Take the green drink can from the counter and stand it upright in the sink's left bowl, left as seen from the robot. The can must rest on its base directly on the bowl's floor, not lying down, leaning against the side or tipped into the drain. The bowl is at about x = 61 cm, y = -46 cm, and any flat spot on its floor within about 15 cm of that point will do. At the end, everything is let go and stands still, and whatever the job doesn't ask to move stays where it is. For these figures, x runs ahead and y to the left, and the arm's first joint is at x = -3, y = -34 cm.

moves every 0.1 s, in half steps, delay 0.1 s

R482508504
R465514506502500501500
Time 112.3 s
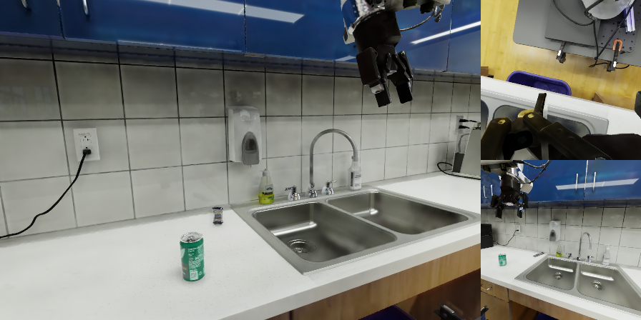C508 R576493368524596482418510443087e610433273

R430528511503500505500
R402540515505500507500
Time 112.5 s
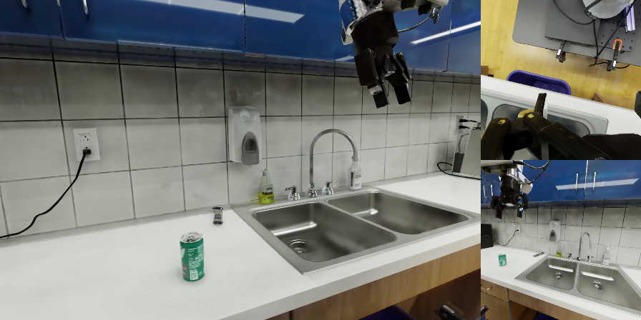C508 R574494369524596483419510443087e609433274

R368554519505500509500
R347562523507502511500
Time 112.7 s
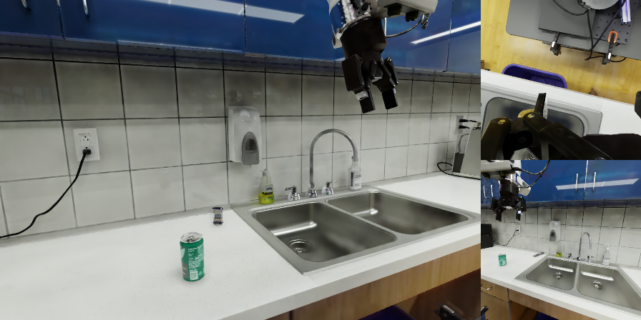C508 R567497370522596485419509442087e608432276

R335570526509502512500
R332572526507502513500
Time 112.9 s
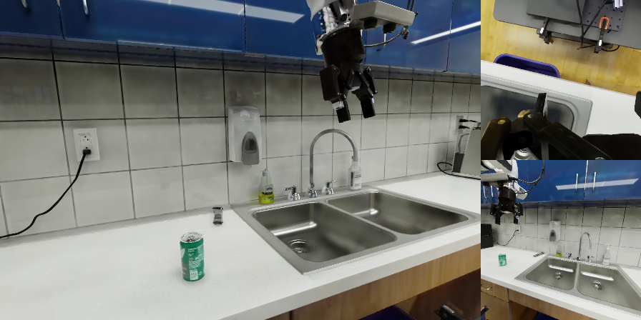C508 R556501372519597487419508442087e606430279

R331574525507502513500
R331572528508502516500
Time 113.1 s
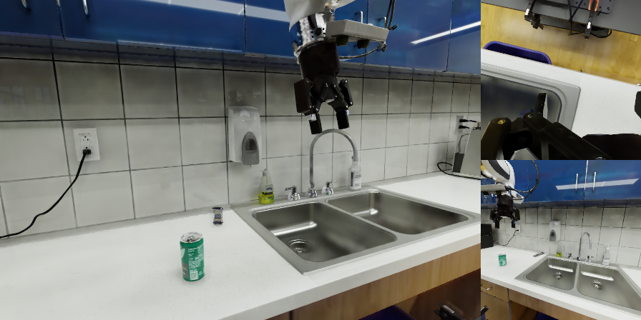C508 R544507373516598490419507442087e603429284

R328570528508502516500
R328568528508502516500
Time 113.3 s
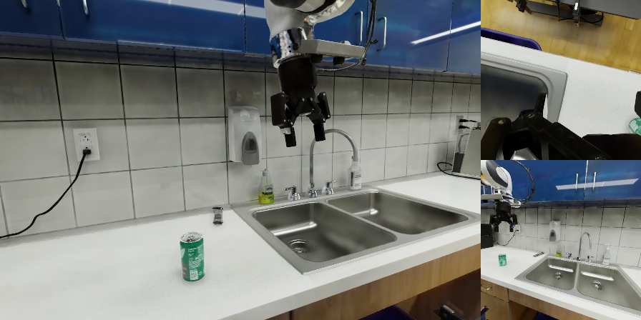C508 R532513375512599493419506442087e599428289

R327568529506504515500
R324570530505504514500
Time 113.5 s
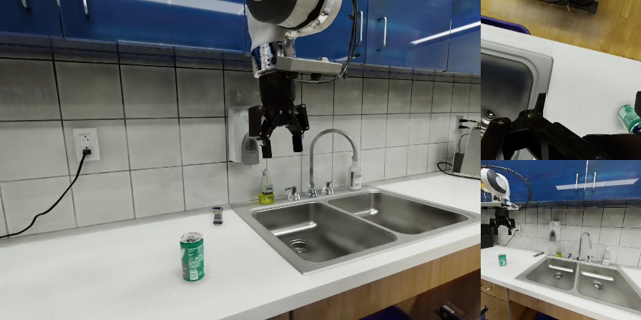C508 R520519377508600496419505442087e595427295

R323574531503504512500
R324578533503502510500
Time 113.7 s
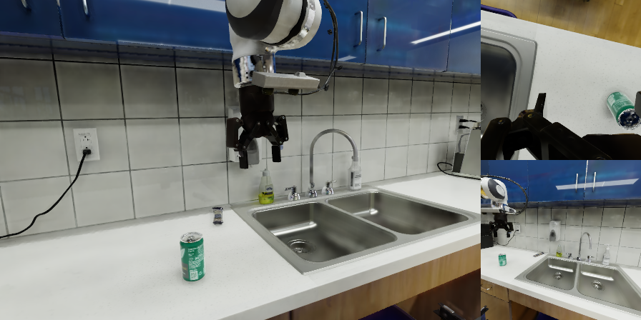C508 R508525378505600499419503442087e590427301

R328584535502502507500
R330588539
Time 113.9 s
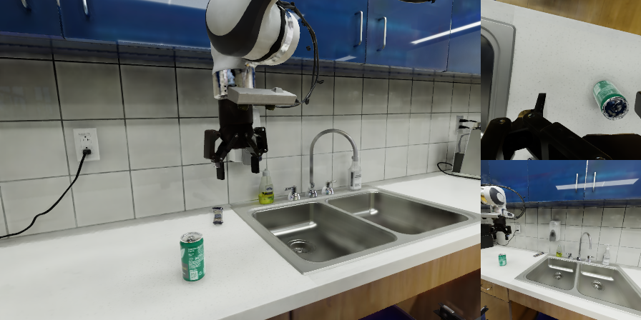C508 R496531379502600499418501442087e584428309

R344590537
R356588537
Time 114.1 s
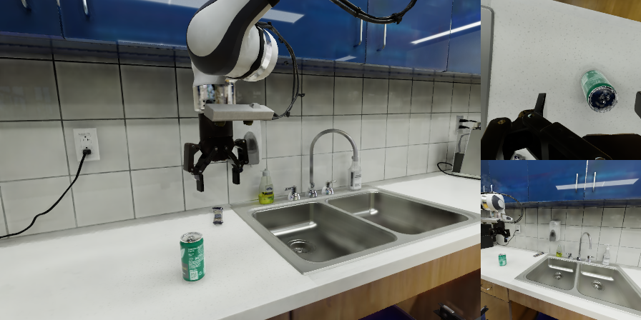C508 R485537381501600500418501442087e577430317

R386580532
R409572528
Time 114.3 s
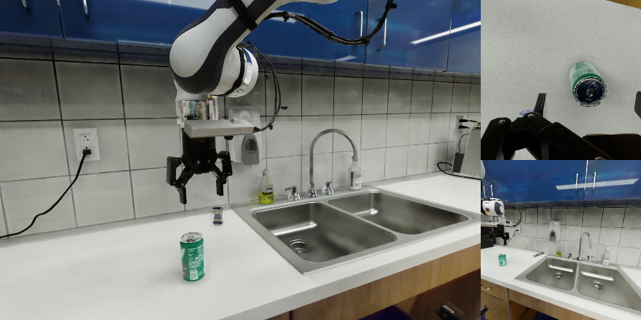C508 R475544382501600500418500442087e571434325

R440550522
R461532518
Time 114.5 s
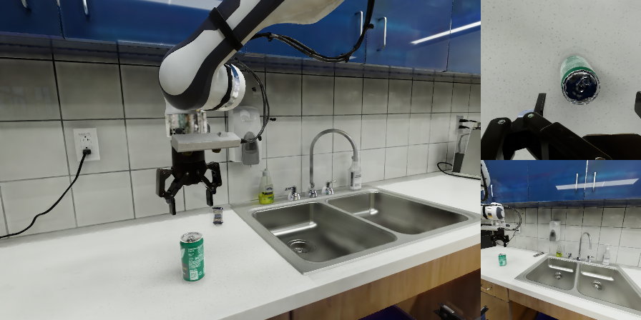C508 R470550384501600499418500442087e566438330

R475512516
R483500515
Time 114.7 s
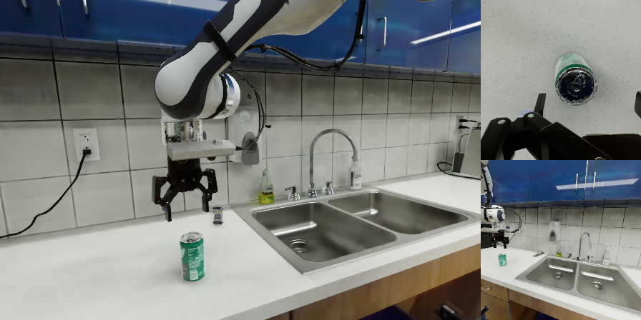C508 R468553384501600498418500442087e564440332

R487494513
R489494511
